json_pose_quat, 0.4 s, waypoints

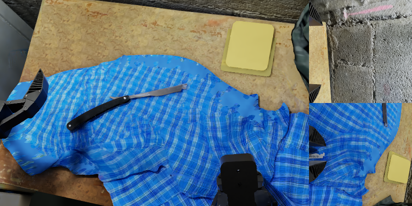R 253 -163 46, 55 17 -82, 29 -96 0, 26. L 364 233 190, 95 -12 -29, -13 -99 0, 94. Camera 178 -173 848, 21 23 -95, 22 -96 -18
{"right": {"position": [0.253, -0.163, 0.046], "rotation": [0.046, -0.943, -0.139, -0.298], "gripper": 0.026}, "left": {"position": [0.364, 0.233, 0.190], "rotation": [0.040, 0.802, -0.051, 0.593], "gripper": 0.094}}

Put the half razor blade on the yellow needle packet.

{"right": {"position": [0.248, -0.169, 0.037], "rotation": [0.045, -0.944, -0.140, -0.297], "gripper": 0.025}}
